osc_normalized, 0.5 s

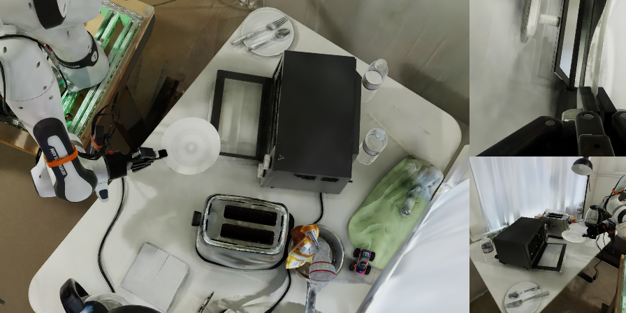R 361 -187 120, 66 65 -37, 29 23 93, 5. Camera 719 -508 1449, -12 28 -95, 92 38 0

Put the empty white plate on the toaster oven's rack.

[0.112, 0.353, 0.025, -0.007, -0.002, -0.100, 0.99]
